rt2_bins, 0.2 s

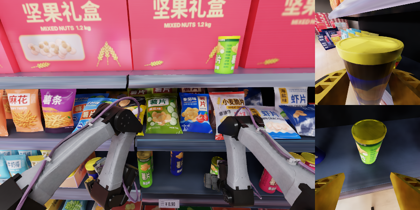R 402 -278 -259, 78 -13 -61, -16 -99 0, 92. L 314 279 -138, 63 75 -18, 76 -64 -1, 68. Camera -132 -6 385, 91 5 -40, 4 -100 -2

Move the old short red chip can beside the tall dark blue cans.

0 137 126 129 127 125 127 0 128 128 128 128 128 128 99
